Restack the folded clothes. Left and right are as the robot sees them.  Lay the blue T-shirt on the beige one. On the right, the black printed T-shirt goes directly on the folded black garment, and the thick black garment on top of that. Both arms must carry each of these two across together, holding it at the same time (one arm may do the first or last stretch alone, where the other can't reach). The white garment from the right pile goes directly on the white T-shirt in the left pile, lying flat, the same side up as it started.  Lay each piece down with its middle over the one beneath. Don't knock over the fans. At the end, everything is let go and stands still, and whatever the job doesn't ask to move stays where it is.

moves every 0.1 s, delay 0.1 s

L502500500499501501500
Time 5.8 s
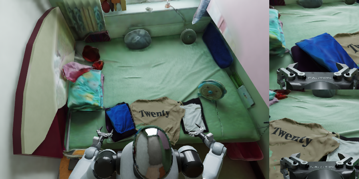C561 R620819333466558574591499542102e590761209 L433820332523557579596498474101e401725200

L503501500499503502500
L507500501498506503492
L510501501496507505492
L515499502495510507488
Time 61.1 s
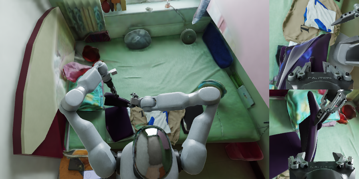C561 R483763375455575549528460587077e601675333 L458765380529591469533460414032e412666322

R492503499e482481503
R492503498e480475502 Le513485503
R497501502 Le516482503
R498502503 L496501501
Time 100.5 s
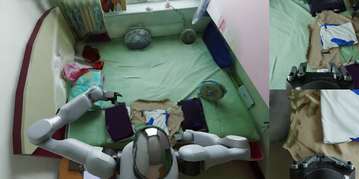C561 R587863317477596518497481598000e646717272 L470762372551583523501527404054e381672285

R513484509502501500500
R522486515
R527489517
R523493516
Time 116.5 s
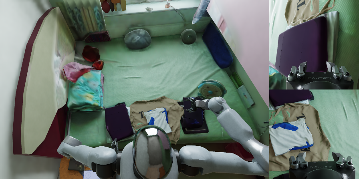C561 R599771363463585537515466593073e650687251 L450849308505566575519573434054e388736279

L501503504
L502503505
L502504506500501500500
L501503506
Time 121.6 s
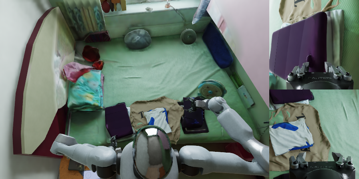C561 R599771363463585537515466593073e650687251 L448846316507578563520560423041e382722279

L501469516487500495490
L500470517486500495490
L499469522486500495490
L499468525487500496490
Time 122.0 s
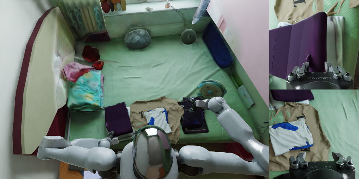C561 R599771363463585537515466593073e650687251 L446836320513589543524539411041e376705273

L498467528488499496490
L497468527488499496490
L497478521494500498490
R496500501 L496479521494500498490
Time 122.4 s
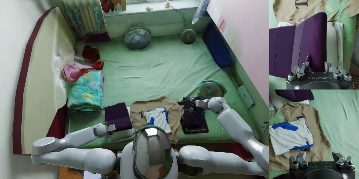C561 R599771363463585537515466593073e650687251 L445826328518595526526521406041e374697268

R492499502 L496476519490500497490
R492499502 L495477525494500498490
R485497503 L496478522494500499490
R477495504501500500500 L496475522492500498490
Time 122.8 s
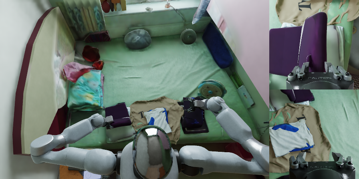C561 R596771363463585537515467593073e651688253 L443816335521597513526507404041e375695270

R478495504 L496477524496500499490
R476494505 L495480522497500499490
R469493507501499500500 L496478519494500499490
R465492506 L495477524496500500490
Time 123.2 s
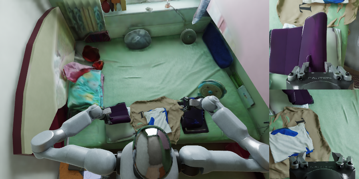C561 R586769365463585537515466593073e651691256 L441808342524597503526497404041e376693275

R467493505 L495478523497500500490
R465492506502499500500 L496478521496499500490
R463492506 L495477523497499500490
R463492506 L496476522497500500490
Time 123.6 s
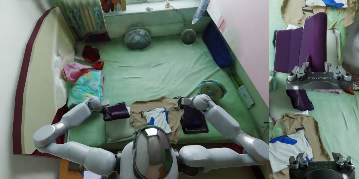C561 R572767367462585538514465593073e650697264 L439799350524597497527490404040e378691282

R464491506 L497476521497500501490e508485518
R464491506501498501500 L499476522498500501490e509483519
R464492507502498501505 L499476519498500500490
R464492507501499500505e493497531 L500476518498500500490
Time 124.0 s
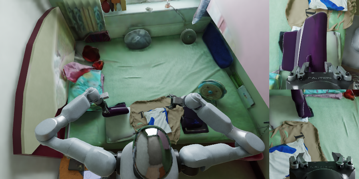C561 R557764369461584538513465593074e648702275 L438790358523597492527486405040e381686289

R464492506e494462534 L501475519498500501490
R467491507 L504475519
R467492508502500498500e485438538 L506475519499500500490
R467491508502500497500e480444538 L507475517e514478517
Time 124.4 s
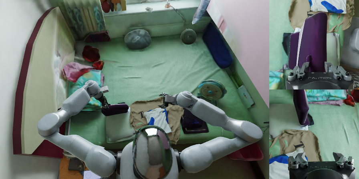C561 R542762370459583537513465593077e644692289 L438781364523597488527482405040e385681296

R470492507502499497500 L510476516499501501490e516475518
R469493507 L511479514499502502490
R469494507 L514481512498502501490
R469493508502499499500 L517481511499503501490
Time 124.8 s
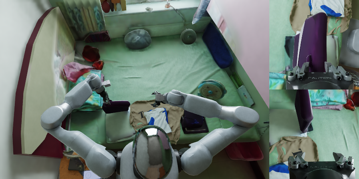C561 R527759372460583538512463592077e635674303 L442773370521597485525480405040e391673303

R468494508 L521482511500503501490e521476516
R467494507 L523483509499503500490e524473516
R468494507 L517486508499503501490
R468495507 L514490505499503501490
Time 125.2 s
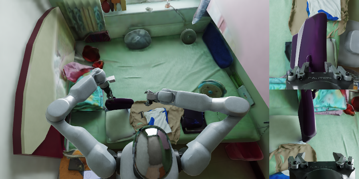C561 R513756374460583539511463592077e623666314 L451766374520596482521478405040e399666310

R469496505501499499500 L515490504
R468497503 L513491504500502500490e517481506
R466498501 L509492503e518478505
R471499500 L503495503
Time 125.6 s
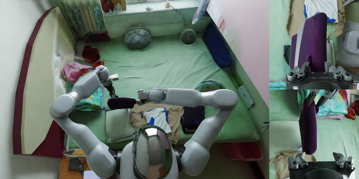C561 R499755374460583539510462592077e611661323 L456763375519596480518477404040e404661313

R473500499 L501498501
R474502497e471486510 L502498501e511487501
R476502496e471484507 L502497501e513483501
R487501500 L499497502
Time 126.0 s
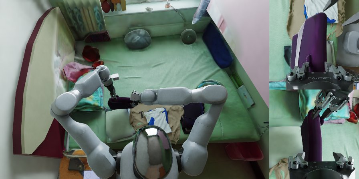C561 R487756372460583538510462592077e599657328 L457763375519596480518477404040e408657314

R490501500
R489502499e481484499 Le510489501
R489502498e477478497 L502498500e513485501
R494499502 L498499501
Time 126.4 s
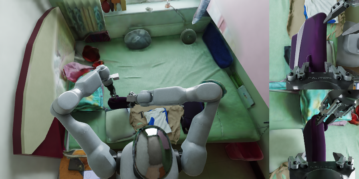C561 R481757370460583538510463592077e591653329 L457763375519596481518477404041e410654314

R496500502
R496500501e484483495
R495500500e480478493 Le515486502
R497499502 Le517485502
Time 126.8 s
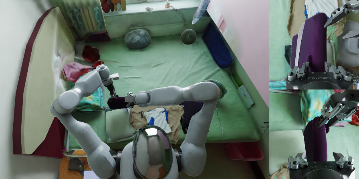C561 R479757370460583538510463592077e585648328 L457763375519596481518477404041e412652314

R496501502
R497500502
R499500501e491490496
R500500501e492490495 Le509493501
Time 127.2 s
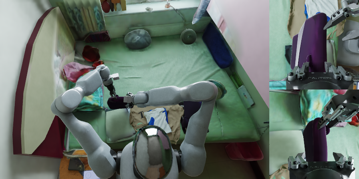C561 R477758370460583539510462592077e582645327 L456762375518596481518478404041e415649314

R502499503 Le508494501
R501499502
hold
hold
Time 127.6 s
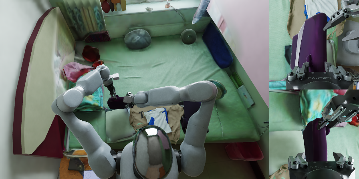C561 R477757370460583539510462592077e580643326 L457763375518596481518478404041e416648315

hold
hold
hold
hold
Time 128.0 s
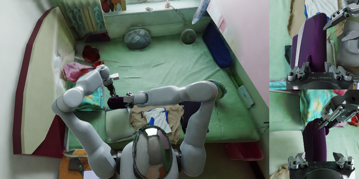C561 R477757370460583539510462592077e579643326 L456762375518596481518478404041e416648315

hold
R499504502
R497507504501499500500
R493515509
R491521512501499500500
R491523514501499499493
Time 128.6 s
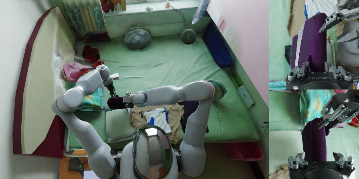C561 R475761373460583540509460591077e577645328 L456762375518596481518478404041e416648315

R492520513501499499493
R493515510501499500495
R495513508
R495512507
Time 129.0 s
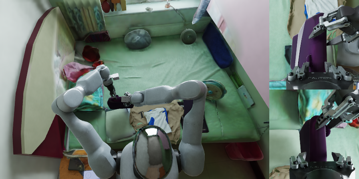C561 R472768377460582540507459591071e572650332 L456762375518596481518478404041e416648315

R496510506e500515508
R497508504500499500500e503514507
R496506503
R497504502
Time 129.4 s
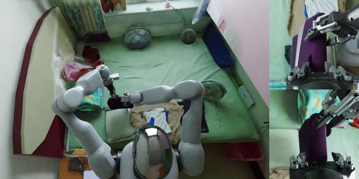C561 R471772379460582540507459591071e571654335 L456762375518596481518478404041e416648315

R497504502
R497505502
R496506503501499499500
R498505502e501509504
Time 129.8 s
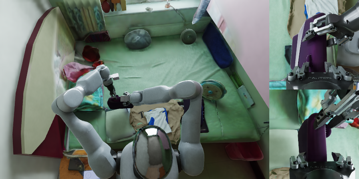C561 R470773381460582540506458591071e570656336 L456762375518596481518478404041e416648315

R499503500e504508503
hold
hold
hold
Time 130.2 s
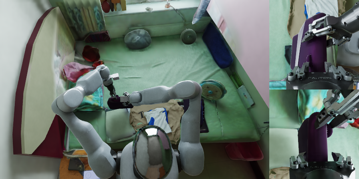C561 R470774381460582541505458591071e570658336 L456762375518596481518478404041e416648315

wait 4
R500501499
R500501499500500500489
R500500498499500500489
R500500499499500500493
hold
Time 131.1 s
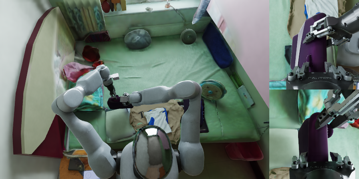C561 R469775381460582540505458591062e570658337 L456762375518596481518478404041e416648315

hold
hold
hold
R500500500500500500460
R500500500500500500460
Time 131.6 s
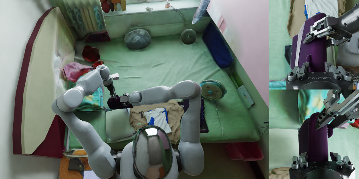C561 R469775381460583540505458591056e570658337 L456762375518596481518478404041e417648315

R500500500500500500460
R500499501501500501466 L500501499500501501466
R499498501501500501466 L500502499500501501467
R499498501501500500466 L499501499500500500467
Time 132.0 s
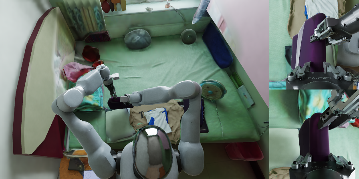C561 R470775380460583540506459591035e570658337 L457762376518597481518478404034e417647315

R499498501
R499498501
R499498501
R499498501
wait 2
L500501500499500500520
L500501500499500500520
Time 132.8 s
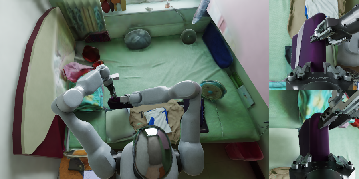C561 R470775380461583540505458591035e570658337 L457762376518597481518478404034e417647314

L500501500500500500518
R501502499 L500499500500500500506
R501502499
R501502499
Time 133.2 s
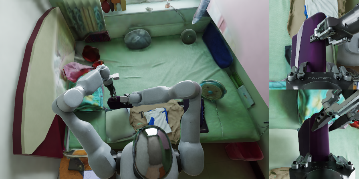C561 R469774380460582541506458590035e570658337 L457762376518596481518478404052e416647315

R501502499
R501502499 L500500500502501499522
L500500500505502499522
L501500499509504497518
L502500497513506495507
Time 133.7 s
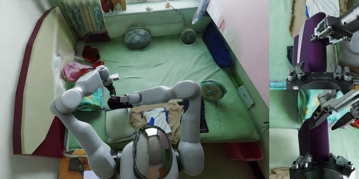C561 R469775380460582541506458591035e570658337 L456762376519597486516483403072e414647312

L503501495514506494490
L504501494515507494488
L503502494515507494495
L504501493514507493500
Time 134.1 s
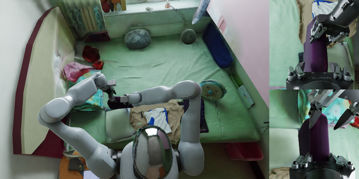C561 R469775380460582541506458591035e570658337 L456762377525597506507504400066e403647300

L504502494514507494506
L504501495515507494506
L505501494515507494508
L504501494515506494506
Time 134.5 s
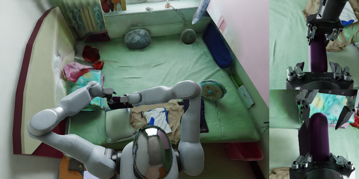C561 R470775380460582541506458591035e570658337 L456762376534591524498526404071e392652289

L503506497511505495500
L503511500508504496500
L501512503504502497495
L501511502500501498495e497510503
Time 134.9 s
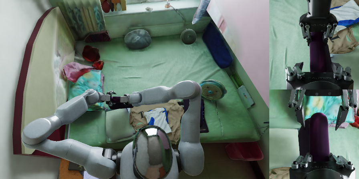C561 R470775380460582541506458591035e570658337 L457765376541584535494541409075e385659281

L499507505
L500504505
L500505504
L501502504
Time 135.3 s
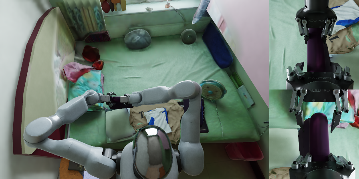C561 R470775380460582541506458591035e570658337 L456769377542584534494540409072e385661283

L501502504
L501503505
L500504503
L501501503501500500460
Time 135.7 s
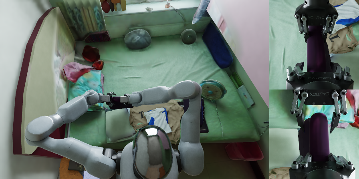C561 R470775380460582541506458591035e570658337 L456771378542584534494540409072e385662285

L501499502501500500460
L501498502501500500460
L501498502501500500460
L501498502501500500460
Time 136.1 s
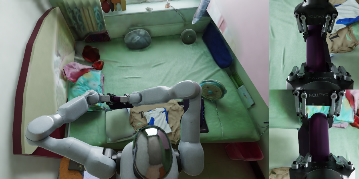C561 R470775380460582541506458591035e570658337 L456772378542584534493540409048e385662285

L501498502501500500460
L501498502
L501498501
L501498501
L501499501
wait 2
R501496500 L502495501
R502492500 L503491501
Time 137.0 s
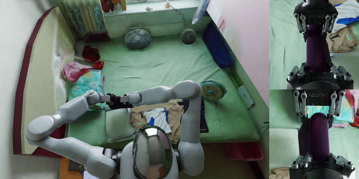C561 R470774381460582541506458591035e571658336 L456771378542584535493541409048e385661285

R505483500 L506482501
R507477500 L508476501
R514470501 L515470501501501499490
R520468500499500499490 L520468500500501498490e500497495
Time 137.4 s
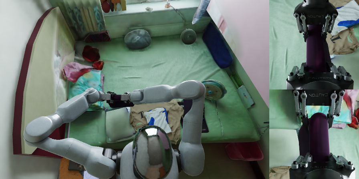C561 R472767381460582541506458590035e574653334 L458764379542584535494541409048e386660284

R526473498499501498490 L526473499e502497501
R530479498 L530479499501501498490
R525488496500500498490 L525488497
R527493496e510481483 L526493496500501498490
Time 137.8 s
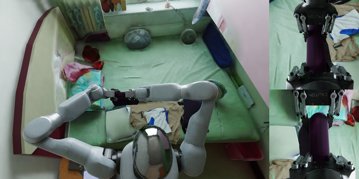C561 R482756381462583541505458591035e583645327 L468753379544583535494542409048e387657284

R533495495499501498490e512479480 L532495495
R536495495499501497490 L535495495499501498490
R535496496500501497490 L535497495500501498490e507502516
R536498495 L536498495500501497490e507504517
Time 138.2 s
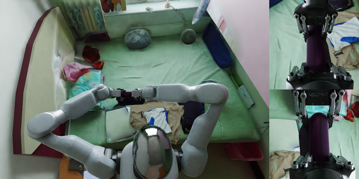C561 R495754380465584541505458591035e589638320 L481751378546582535495542409048e391655289

R537498494499501498490e515485479 L537498494499501497490
R522499497e500484484 L522499497
R523498499500501498490 L522499498500501499490
R532499497500501497490 L530499497500501498490
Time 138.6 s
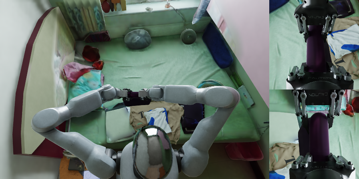C561 R507753379467585541504458591035e595634313 L493750377549580534496541409048e394655296

R538499496 L537499496500502498490e512504521
R522500497 L522500497e506506513
R523501498499501498490e504492488 L522500497499501498490
R531500499e507492484 L530500498500501497490
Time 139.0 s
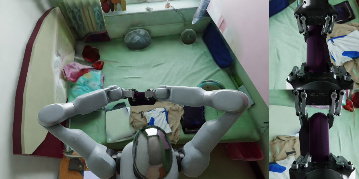C561 R518752378469586541504458591035e601632307 L504750376551579534495542409048e398656303

R538499499500501497490 L537500498500501497490
R538499498500502497490 L537500498
R538499499500502497490 L537500499500501498490
R538500498 L537500498500501497490
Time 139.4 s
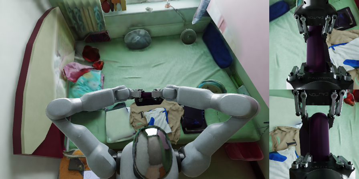C561 R532752378473587541503458591035e605630300 L518750376554577533496542409048e405655310

R522500499 L521499498
R522500499499501498490 L521500499500501498490
R532499499500501497490 L531500499500501497490
R539499499500502498490e520505481 L538499499
